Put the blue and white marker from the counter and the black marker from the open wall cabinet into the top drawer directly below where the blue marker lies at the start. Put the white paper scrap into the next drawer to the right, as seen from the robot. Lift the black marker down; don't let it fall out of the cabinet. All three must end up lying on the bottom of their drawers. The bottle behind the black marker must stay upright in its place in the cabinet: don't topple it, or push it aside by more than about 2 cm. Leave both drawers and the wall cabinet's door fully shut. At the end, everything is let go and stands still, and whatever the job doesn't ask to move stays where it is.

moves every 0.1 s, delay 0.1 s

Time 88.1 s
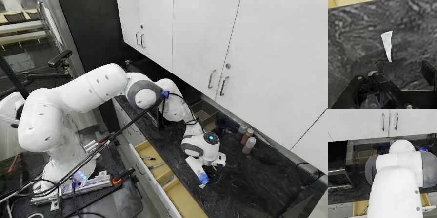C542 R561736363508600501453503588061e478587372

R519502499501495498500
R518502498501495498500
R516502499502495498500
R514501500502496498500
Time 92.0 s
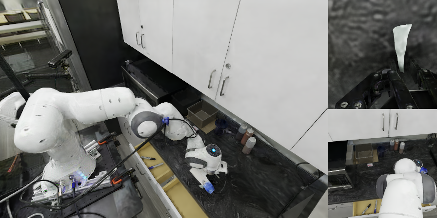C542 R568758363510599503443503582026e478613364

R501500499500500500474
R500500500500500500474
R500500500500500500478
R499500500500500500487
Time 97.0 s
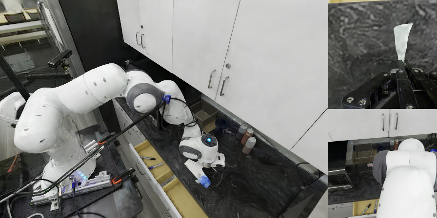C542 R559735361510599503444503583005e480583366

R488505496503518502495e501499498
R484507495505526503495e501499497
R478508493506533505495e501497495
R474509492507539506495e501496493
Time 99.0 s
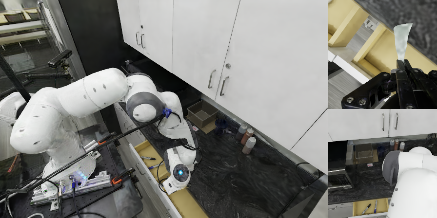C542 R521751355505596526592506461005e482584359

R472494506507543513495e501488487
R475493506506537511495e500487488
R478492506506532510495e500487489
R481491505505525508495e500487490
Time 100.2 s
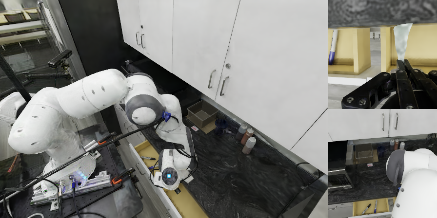C542 R512751357506595530557521421005e482582356

R496495500
R498498499
hold
R499503500
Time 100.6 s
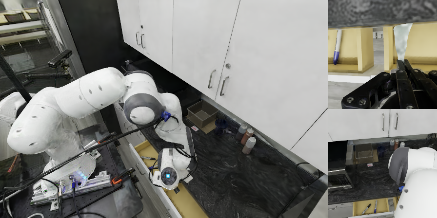C542 R511749356506595531556522421005e482580354

R500503500
R500503500
R501503499
R501503499
R501503499
R501503499
R501503499
R501503499
R501503499
R501503499
R501503499
R501502499
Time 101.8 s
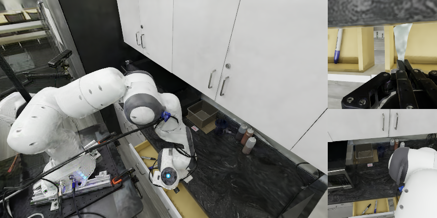C542 R511750357505595531557523421005e482580354

R501502499
hold
hold
hold
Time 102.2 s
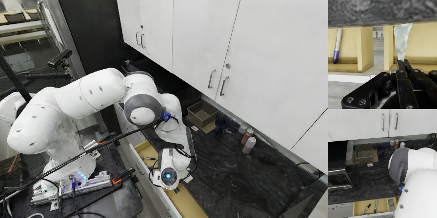C542 R511750356506595531557522421005e482581354

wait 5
R500514499
R500529500
R500538500
R500547500
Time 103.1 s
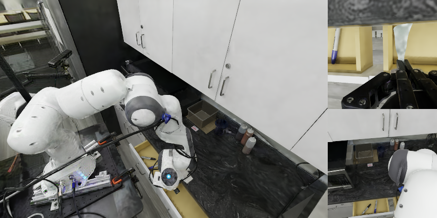C542 R511753356505595530557522421005e483584355

R501552500
R503549501
R506550502
R509550504
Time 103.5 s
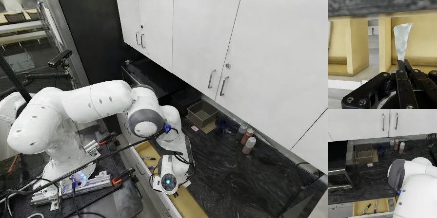C542 R510768356504595530557523421005e483598355

R510544504
R513541506
R514537507
R515533507
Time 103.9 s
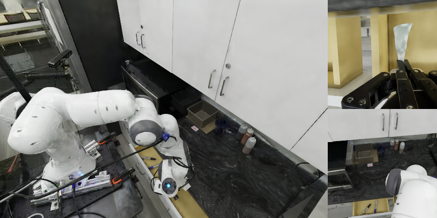C542 R511778357505595530557522421005e481609356

R513527506
R509523504
R507520502
R505517501
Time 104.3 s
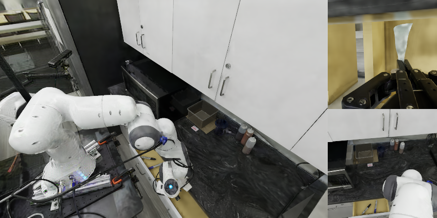C542 R514786359505595530557522421005e478618357

R504515501
R503514501
R503513501
R502513501
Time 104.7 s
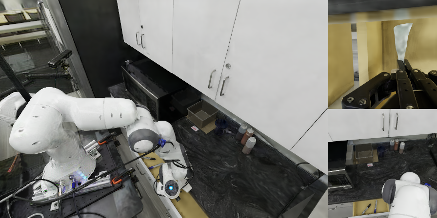C542 R515790359506595530557521420005e477622357

R502511501
R501508501501500500526
R501505501501500500526
R502503501501500500523
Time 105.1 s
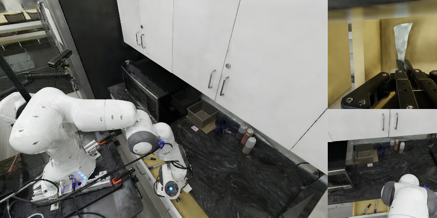C542 R515792359506595529557521420011e476625357

R502501501501500500514
R501501501501500500506
hold
hold
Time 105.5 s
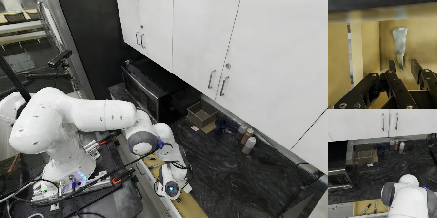C542 R516792359506595529557521420030e475625357

hold
hold
hold
hold
hold
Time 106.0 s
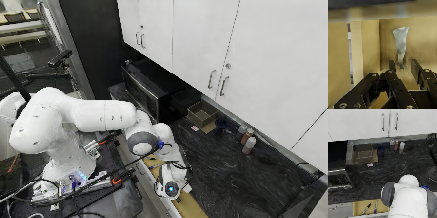C542 R515792359506595530557521420030e475626357

hold
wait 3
R496477500500500501500
R492454499499499503500
R486432499498499504500
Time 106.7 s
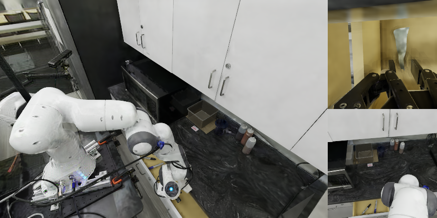C542 R515791359505595530556522420030e477622357

R482415500497498505500
R481429501498498504520
R467442504497497505520
R452458506496496507517
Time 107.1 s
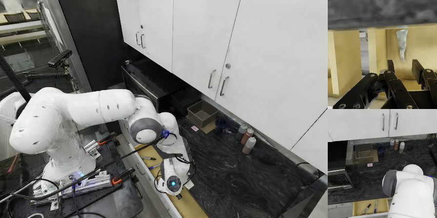C542 R515774359503596529555523420042e481607359

R441467508495496509508
R452475508495496507500
R454477508494496507500
R454478508494496507500
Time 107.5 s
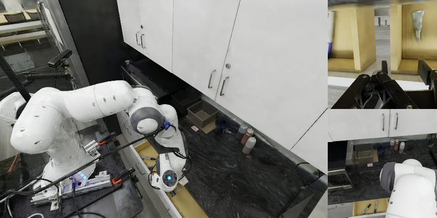C542 R502770360495596527556525421051e481599362

R450478509494497508500
R460480507495497507500
R460489501495497506500
R460498495494497506500
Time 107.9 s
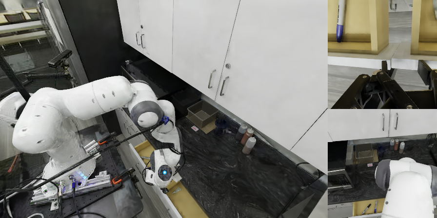C542 R491768362488596523556526421051e481597365

R458504492494497506500
R468519493495498504500
R479532496496498502500
R490528498497498501500
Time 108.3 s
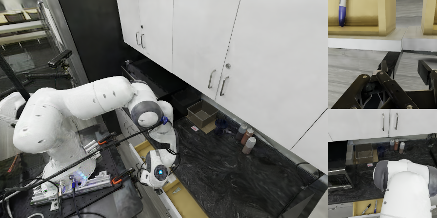C542 R480771360482596521555528421051e480600367

R502526503498499498500
R510522507500500496500
R516514512501501493500
R519509514502502492500
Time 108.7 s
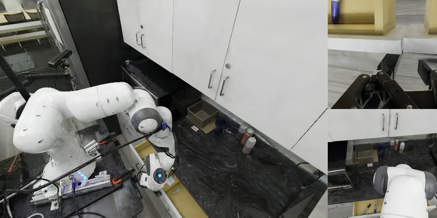C542 R480777361482596521556528422051e479606366

R524505518505503489500
R528503520507503487500
R536502525509505484500
R544502531510505481500
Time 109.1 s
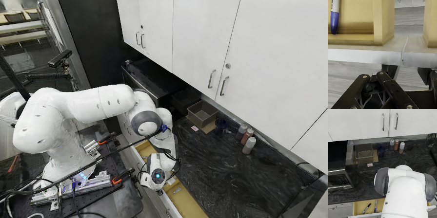C542 R484779364490596524556526421051e479608365

R552503536511505479500
R559504541511505477500
R561504543511505478500
R561504542510504479500
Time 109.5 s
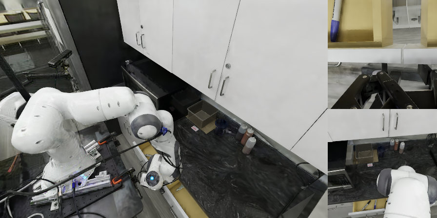C542 R491780369506595532556524421051e479609363

R557503539508503483500
R552502536506503486500
R547501532504502490500
R542500530502502492500
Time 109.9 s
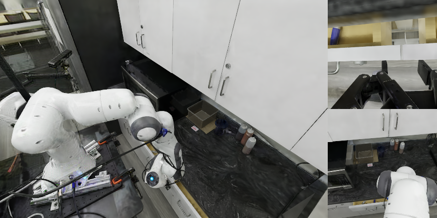C542 R505781378519590540557523421051e479612363

R533500524501501494500
R528500521500502495500
R525500519500502497500
R523499518499502498500
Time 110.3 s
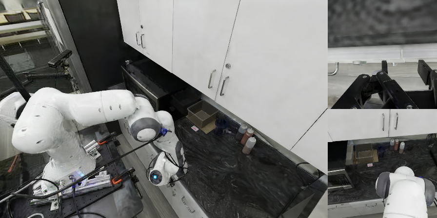C542 R511782383523588542558522422051e478614364

R522499517
R521499516
R520499516
R520499515
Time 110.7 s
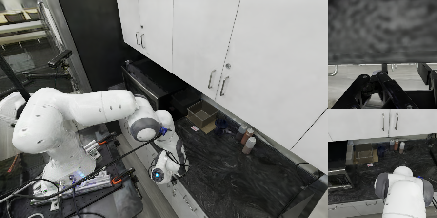C542 R514782385523588541558521421051e477615365

R519499515
R520499516e496505509
R520498516e496505508
R519497516
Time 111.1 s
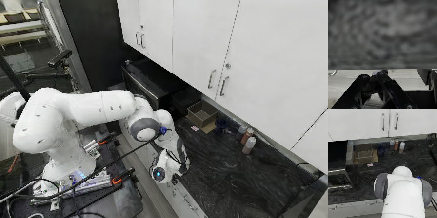C542 R514782385522589540556521420051e477616366

R519497516501500497500
R519497516501500497500
R519497516501500497500
R519496516501500497500
R519496516501500497500
R519496516501500497500
R507493508500500498500
R495490499500500499500
R489489495499500499500
R475478486498499502537
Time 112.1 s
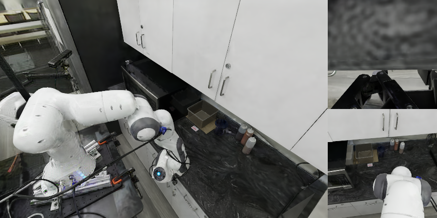C542 R514782385522589540557522420051e477615366

R462468476496499504537
R459448475495498506534
R462431476494498507525
R465418480494498507517
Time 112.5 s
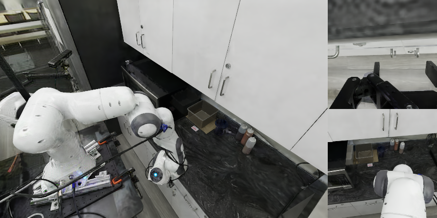C542 R505776378517592536556521420080e479606366

R473432486495498506508
R470429486495497507500
R473448491496497506500
R476463495497498505500
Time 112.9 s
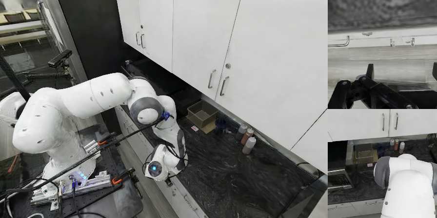C542 R501760373513594532557520420088e480591366

R481477499498499504500
R484485500499499503500
R486489500499499503500
R488490500
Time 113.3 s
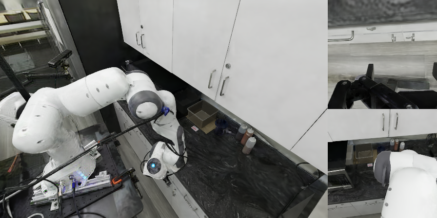C542 R499756373511594532557520420088e480585365

R492490501
R496491500
R499494500
R500498500
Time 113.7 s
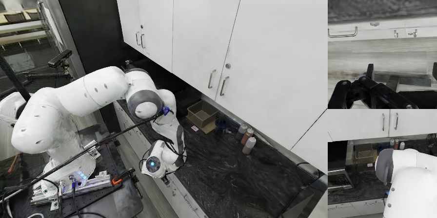C542 R497754373509595531556521420088e481584364

hold
R499503500
R499503500
R500503500
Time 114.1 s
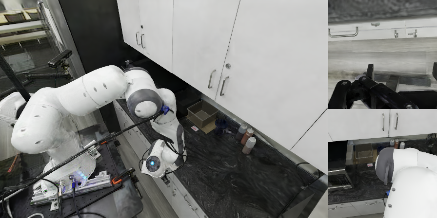C542 R496753373509595531557521420088e481583364

R501503500
R501503500
R501503500
R501503500
R501503500
R501503500
R501503500
R501503500
R501502500
R501501500
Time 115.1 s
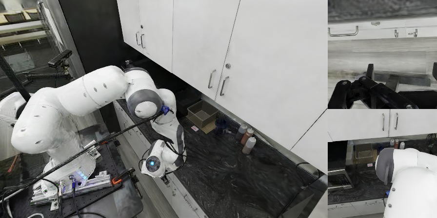C542 R496754373509595531557521420088e481583364

hold
hold
hold
hold
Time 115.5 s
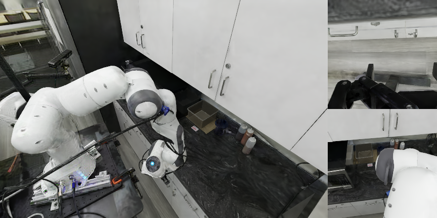C542 R496754373509595531557521420088e481583364

hold
hold
hold
hold
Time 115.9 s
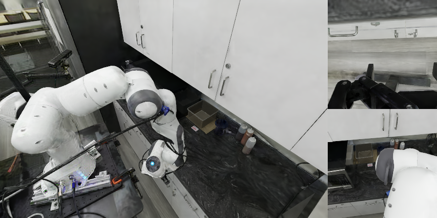C542 R496754373509595531557521420088e481583364

hold
hold
hold
hold
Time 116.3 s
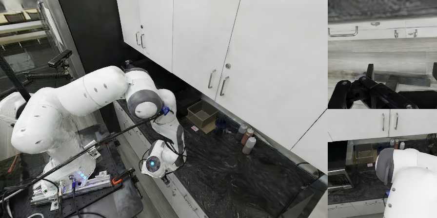C542 R496754373509595531557521420088e481583364

done
